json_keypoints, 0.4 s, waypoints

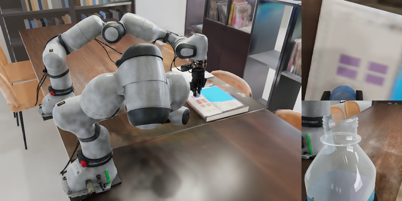R 261 -70 137, -29 92 -26, 95 30 2, 59. L 705 -42 66, 0 -7 -100, 99 12 -1, 30. Camera -182 -1075 838, 41 75 -52, 88 -48 0
{"right": {"points": [295.6, -180.9, 168.5, 223.7, -82.2, 136.3, 298.7, -58.4, 138.1]}, "left": {"points": [705.5, -34.2, 186.2, 730.1, -39.1, 66.2, 680.5, -45.2, 66.7]}}

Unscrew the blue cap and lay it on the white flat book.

{"right": {"points": [293.7, -132.5, 212.2, 240.5, -27.5, 181.3, 278.8, -15.8, 181.1]}, "left": {"points": [706.1, -38.4, 167.4, 719.5, -37.4, 47.4, 692.8, -40.4, 47.4]}}
